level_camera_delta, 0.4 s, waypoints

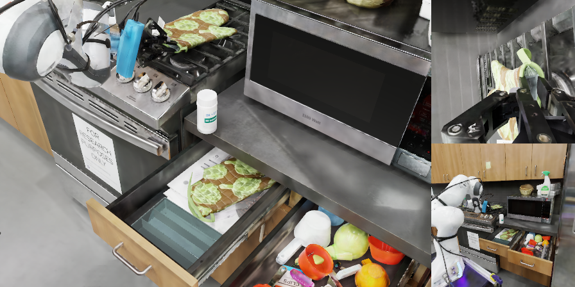R -109 593 1075, 81 35 46, -29 93 -20, 18. Camera 746, 1 66 75, 100 -2 0

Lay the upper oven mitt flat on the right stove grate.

R499512498497499501522
